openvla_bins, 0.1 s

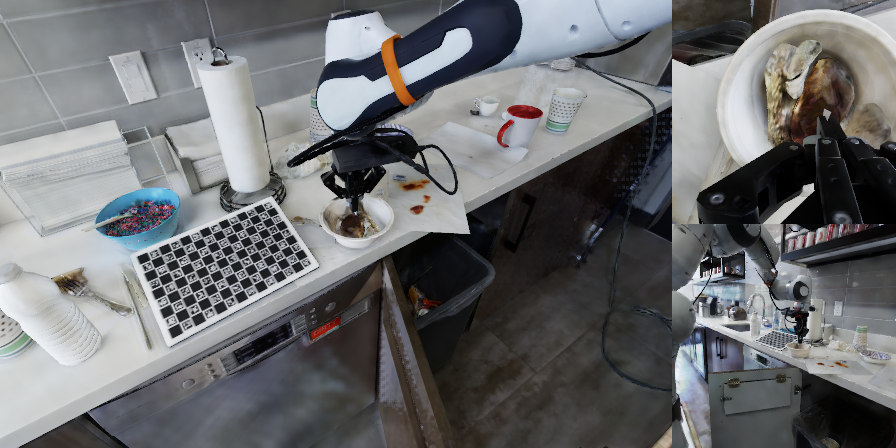R 37 -39 730, 4 76 65, -96 22 -20, 2. Camera 530, -5 -75 -65

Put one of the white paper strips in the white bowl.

128 128 128 128 128 129 0
